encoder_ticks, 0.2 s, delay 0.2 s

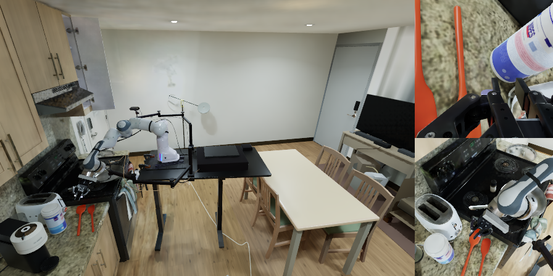R joints -4 80 48 -86 28 177 33, 621 483 149, 18 77 -62, 82 22 52, 26. Camera -328 1776 1212, -6 -91 -40, -100 6 0
2005,2956,2590,1068,2363,4061,2428,26

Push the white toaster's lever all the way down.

2062,2915,2550,1106,2281,4114,2351,10
